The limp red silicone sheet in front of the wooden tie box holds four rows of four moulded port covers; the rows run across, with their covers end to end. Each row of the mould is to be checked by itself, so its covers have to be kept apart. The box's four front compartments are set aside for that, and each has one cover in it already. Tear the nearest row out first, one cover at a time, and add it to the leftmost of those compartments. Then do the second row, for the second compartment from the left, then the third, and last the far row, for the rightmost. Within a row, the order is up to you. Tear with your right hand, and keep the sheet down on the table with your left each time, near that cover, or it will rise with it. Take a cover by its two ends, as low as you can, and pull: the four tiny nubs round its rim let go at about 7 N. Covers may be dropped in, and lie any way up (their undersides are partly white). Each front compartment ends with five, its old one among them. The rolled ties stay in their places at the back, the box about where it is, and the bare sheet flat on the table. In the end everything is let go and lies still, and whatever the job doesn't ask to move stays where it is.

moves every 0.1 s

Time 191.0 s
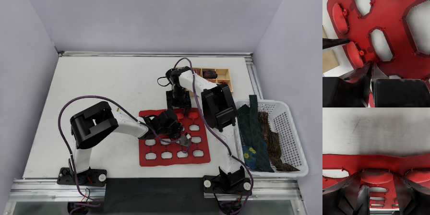C560 R526733376501600497600499506053 L522734362561570536465565433000

R499441501 L476532486492500513500
R500452501 L476533486492500512500
R502464497 L476532486492500512500
R502475496 L476532486492500512500
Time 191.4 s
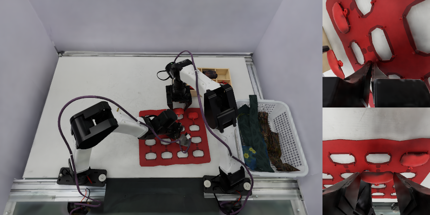C560 R525725376501600498600499506053 L521734362561570536465565433000

R502479497 L476532486492500512500
R501479500 L476532486492500512500
R500480501 L476532486492500512500
R499481502503500502490 L476532486492500512500
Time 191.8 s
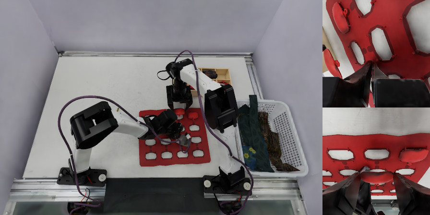C560 R526723375501600497600499506053 L521734362561570536465565433000

R499485502503500502490 L476532486492500512500
R500492501 L476532486492500512500
L476532486492500512500
R500504500 L476532486492500512500
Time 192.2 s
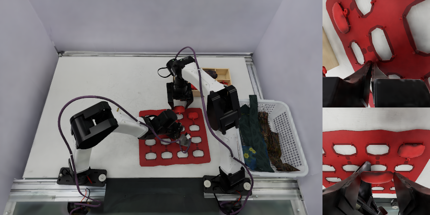C560 R526719376500600500600500506053 L521734362561570536465565433000

R500504500 L476532486492500512500
R500504500 L476532486492500512500
R500504500 L476532486492500512500
R500504500 L476532486492500512500
R500504500 L476532486492500512500
R500504500 L476532486492500512500
R499504500 L476532486492500512500
R499504500 L477532486492500512500
R499504500 L476532486492500512500
R500504500 L477532486492500512500
R500503500 L476532486492500512500
R500503499 L476532486492500512500
R500502499 L476532486492500512500
L476532486492500512500
